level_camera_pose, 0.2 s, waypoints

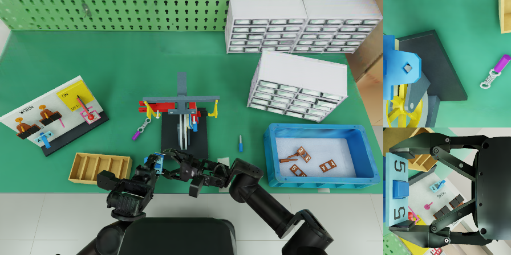R -108 849 265, -97 7 25, 12 -73 67, 70. L -122 828 245, 26 67 70, 13 -74 66, 66. Camera 990, 0 90 43, 100 0 0
R473712316403507525512427567070 L470707311526567570513426566066

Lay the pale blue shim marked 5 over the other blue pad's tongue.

R473712316403506525512427567029 L470708312525567569513427567025
